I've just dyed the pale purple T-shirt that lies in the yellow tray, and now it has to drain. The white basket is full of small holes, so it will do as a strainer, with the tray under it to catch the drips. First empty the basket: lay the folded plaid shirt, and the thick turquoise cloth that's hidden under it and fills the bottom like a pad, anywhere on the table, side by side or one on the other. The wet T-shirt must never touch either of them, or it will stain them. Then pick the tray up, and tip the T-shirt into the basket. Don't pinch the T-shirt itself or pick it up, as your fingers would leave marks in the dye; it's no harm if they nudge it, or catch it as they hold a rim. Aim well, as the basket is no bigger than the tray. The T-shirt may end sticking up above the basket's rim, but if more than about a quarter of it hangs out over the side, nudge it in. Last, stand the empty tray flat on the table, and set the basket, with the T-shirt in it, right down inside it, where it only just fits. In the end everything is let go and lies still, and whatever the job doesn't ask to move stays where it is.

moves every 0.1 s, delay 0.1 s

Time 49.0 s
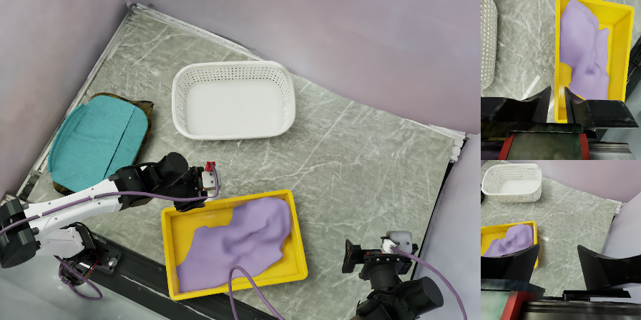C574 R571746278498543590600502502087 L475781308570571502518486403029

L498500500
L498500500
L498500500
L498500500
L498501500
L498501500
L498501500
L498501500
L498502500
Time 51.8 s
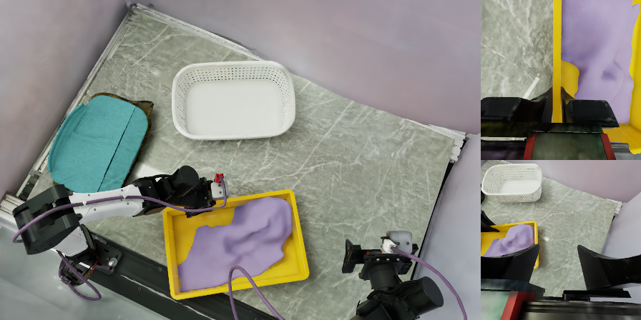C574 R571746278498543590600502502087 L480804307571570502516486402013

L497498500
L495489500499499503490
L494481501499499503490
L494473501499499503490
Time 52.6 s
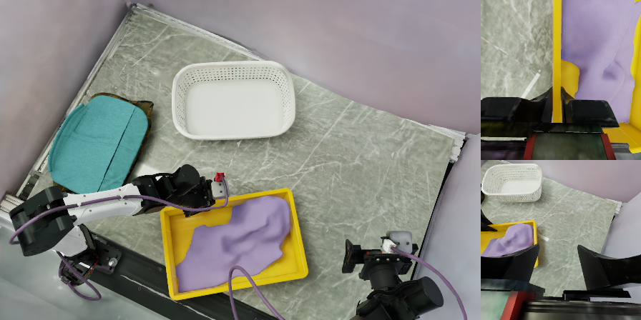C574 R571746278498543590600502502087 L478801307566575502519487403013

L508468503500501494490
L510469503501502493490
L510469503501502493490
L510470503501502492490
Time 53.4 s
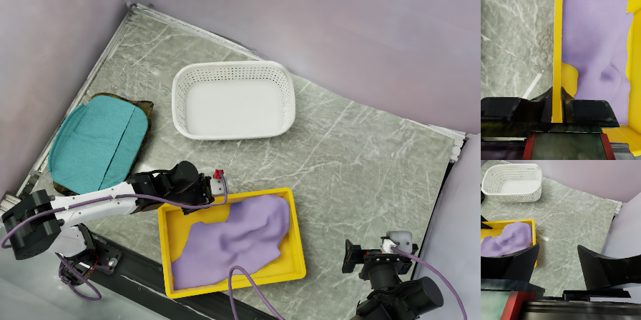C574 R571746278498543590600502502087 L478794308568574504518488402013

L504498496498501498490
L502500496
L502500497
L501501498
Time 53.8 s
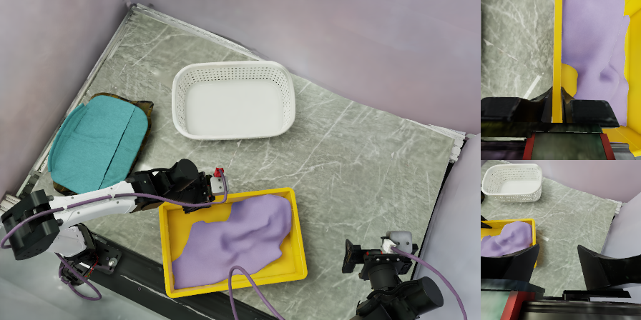C574 R571746278498543590600502502087 L479793308569572502517487402013

hold
hold
hold
hold
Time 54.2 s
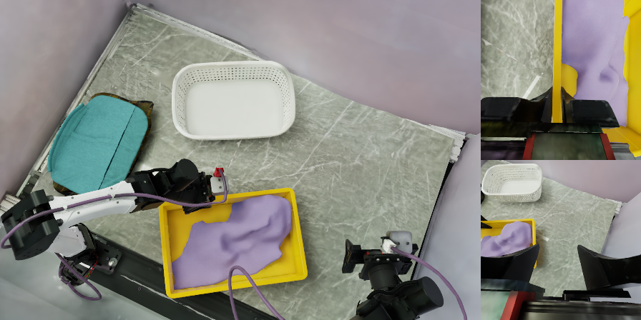C574 R571746278498543590600502502087 L479793308569572502517486402013

hold
hold
L499502500
L498503500
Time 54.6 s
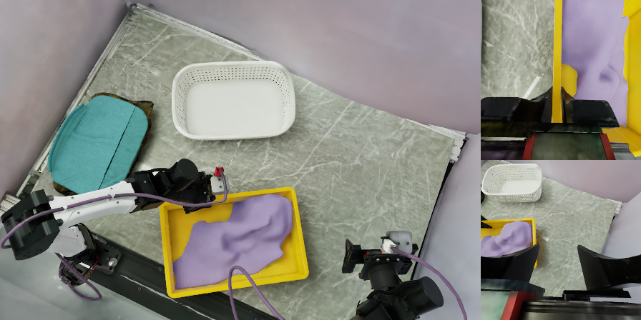C574 R571746278498543590600502502087 L480792308570571502517486402013

L498503500
L498503500
L495480509504500502490
L491458518508499503490
L490441532512500504490
L491430546516500503490
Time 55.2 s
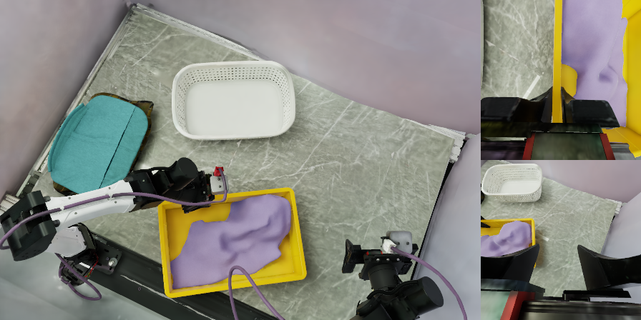C574 R571746278498543590600502502087 L479788309569572502517487402013

L490439560518500504490
L485454565517501507490
L483472559514501510490
L486486551511502511490
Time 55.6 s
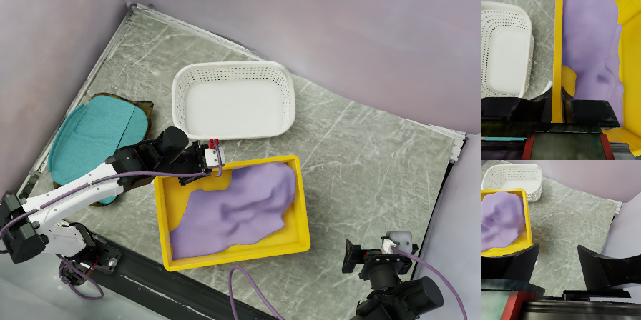C574 R571746278498543590600502502087 L480765327573567515518503402013

L488493543509504511490
L490497530506504510490
L492491532507504508490
L494487534507504506490
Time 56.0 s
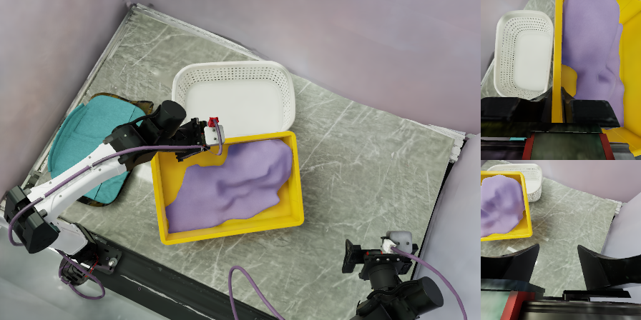C574 R571746278498543590600502502087 L478761340569569521517513402013

L495483540508504505490
L495487533506503505490
L494488533506503505490
L494488532506504505490
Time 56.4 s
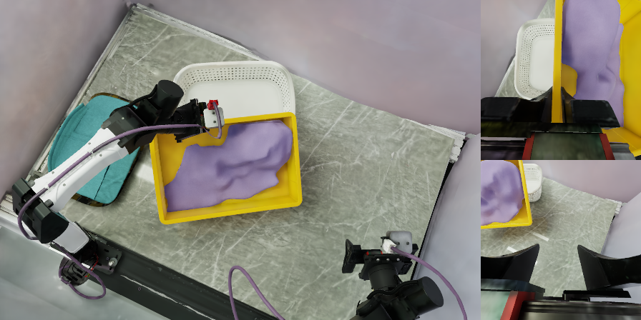C574 R571746278498543590600502502087 L477754352569567526515521404013

L495486538506504505490
L495489533505504505490
L494484539508504505490
L494480543511505506490
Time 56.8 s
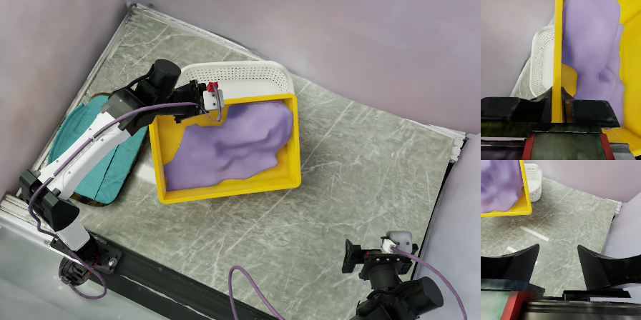C574 R571746278498543590600502502087 L477748363570565530514528405013

L495472546515505506490
L495468548519504506490
L494467540522504506490
L495467535524504507490
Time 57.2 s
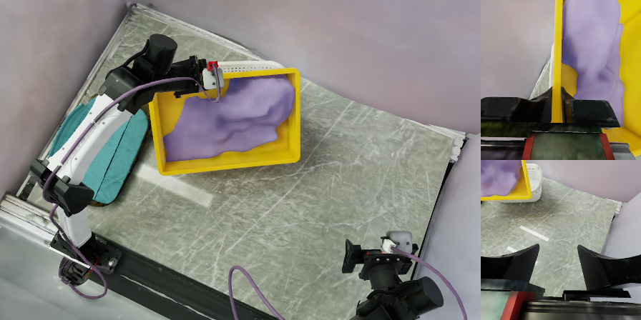C574 R571746278498543590600502502087 L479737377571559537510543410013

L494470537527502507490
L493470542529501507490
L491474550531499506490
L491472558533498504490
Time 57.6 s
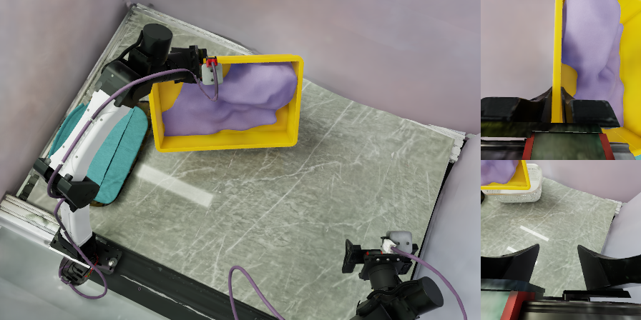C574 R571746278498543590600502502087 L480727383574552543504561421013

L492476549528497503490
L493476550529496502490
L493476551531496501490
L493477554534496501490
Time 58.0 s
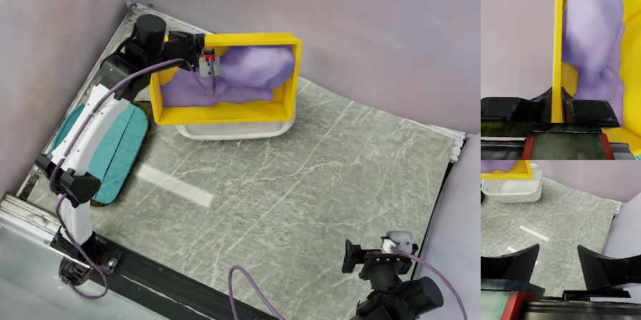C574 R571746278498543590600502502087 L479722394575542552503576435013

L491481557536495501490
L489481548537494501490
L490479539539494500490
L491477521540494499490
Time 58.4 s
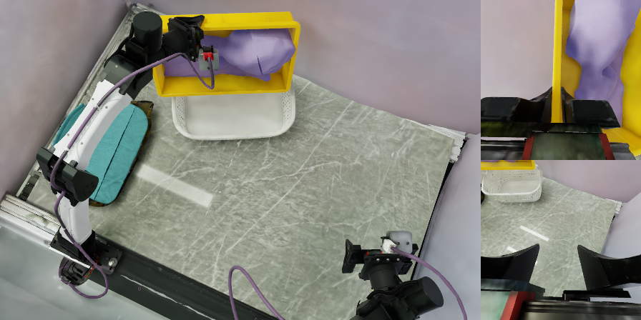C574 R571746278498543590600502502087 L478723406575529560502589455013

L488464504541494497490
L485445489542493495490
L484439480537492494490
L485443481533491494490
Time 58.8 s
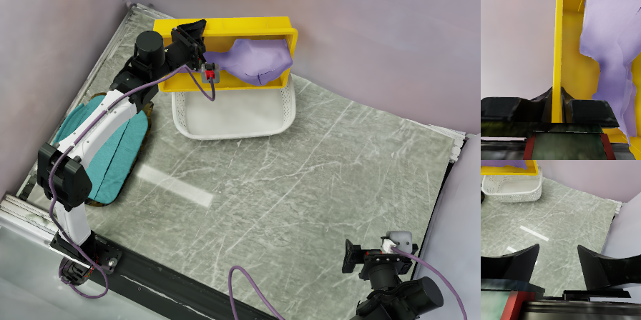C574 R571746278498543590600502502087 L478730407576516563500597476013

L488447482530491495490
L489451485526492495490
L487456488523491496490
L486459491520491496490
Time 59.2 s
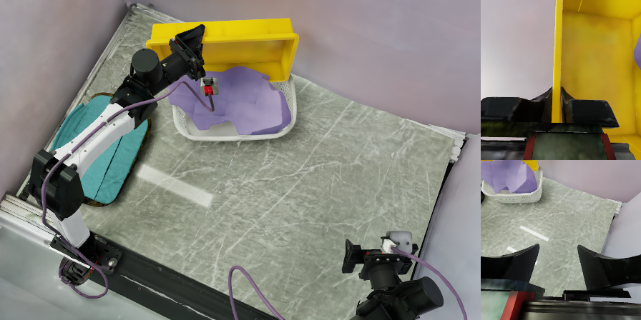C574 R571746278498543590600502502087 L478726401577503564503600492013

L486462491518490497490
L486463491517491497490
L486464490517491497490
L486465492516491496490
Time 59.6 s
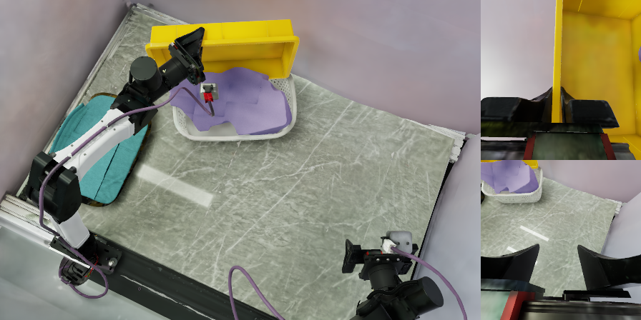C574 R571746278498543590600502502087 L478725398577498564503600499013

L487466495514491496490
L487467498513491497490
L487468499511491497490
L487469499511491497490
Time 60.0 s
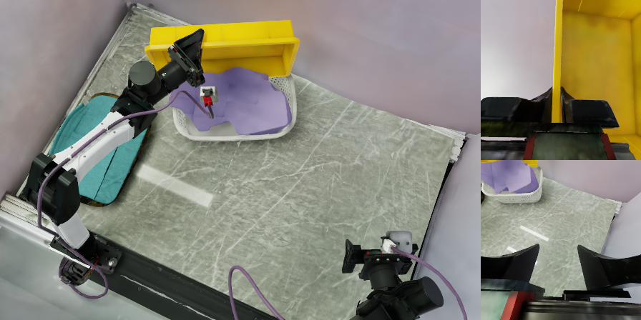C574 R571746278498543590600502502087 L478723396577495564504600503013

L487470499510491497490
L487472500510491497490
L489478501507492498490
L491489503504494499490
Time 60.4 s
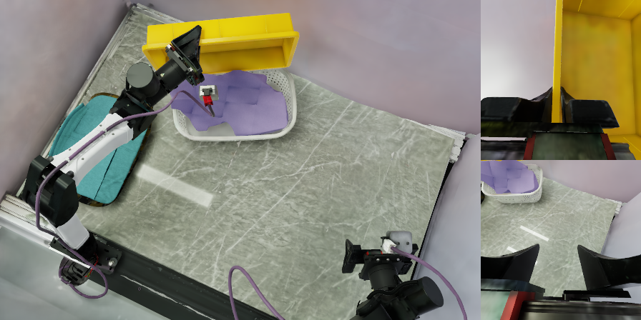C574 R571746278498543590600502502087 L477719396575490565506599509013

L496501505500496501490
L499510505498498502490
L502512505497500502490
L503512504497500502490
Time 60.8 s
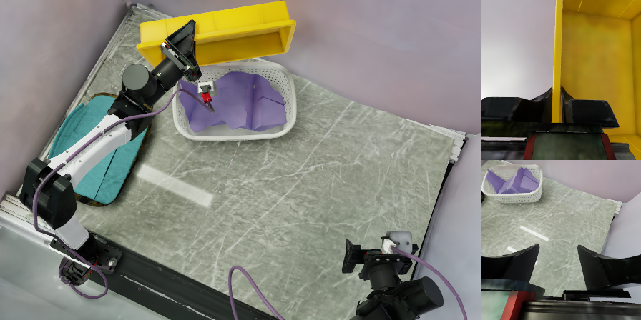C574 R571746278498543590600502502087 L474713395571484569507599515013

L503511503497501502490
L503511503497501502490
L503511503497501502490
L503510503497501501490
L503509503
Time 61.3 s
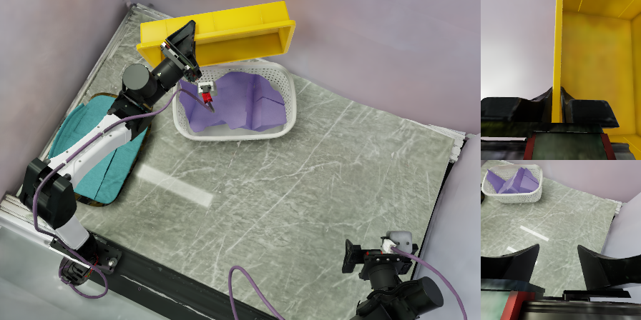C574 R571746278498543590600502502087 L474713396571485569507599515013

L503507502
L502506502
L502504501
hold
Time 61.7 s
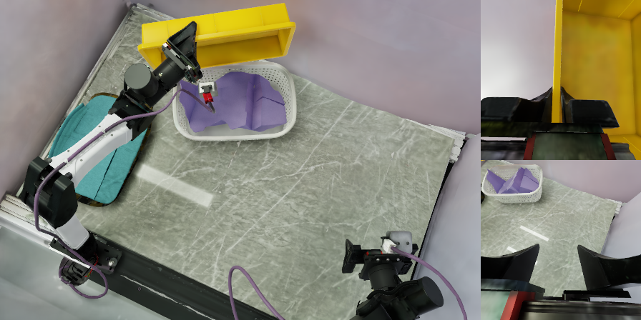C574 R571746278498543590600502502087 L474715396571487569506599513013

hold
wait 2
L500498500
hold
L500498500
